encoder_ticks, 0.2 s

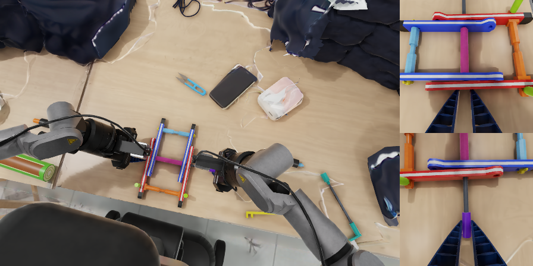R joints -30 -58 47 -110 113 -65 45, 282 -146 19, -2 36 -93, 100 5 0, 14. L joints -27 55 -51 -109 -107 -49 -43, 271 82 14, 3 -58 -81, -100 -5 0, 17. Camera 189 -120 911, 21 6 -98, 26 -97 0
1711,1386,2578,793,3331,1308,2556,14,1743,2670,1470,809,836,1491,1558,17

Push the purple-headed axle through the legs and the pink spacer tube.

1708,1394,2581,794,3332,1305,2558,0,1743,2670,1470,809,836,1491,1558,17
